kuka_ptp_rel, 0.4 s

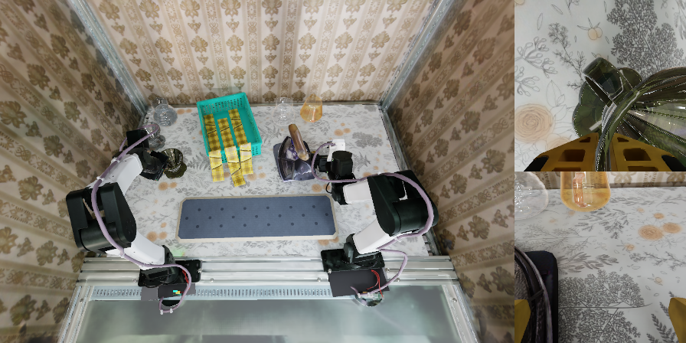R joints 4 90 21 44 10 4, 384 -290 70, 91 -7 -41, -8 -100 1, 93. L joints 5 93 60 -31 3 -51, 370 351 72, 42 1 -91, 78 -51 36, 5. Camera -124 1 852, 50 -1 -87, -7 -100 -3

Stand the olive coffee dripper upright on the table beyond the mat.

L: PTP_REL {A1 -0.07, A2 0.09, A3 0.13, A4 -0.17, A5 0.02, A6 0.02}
L: GRIP(0.0)
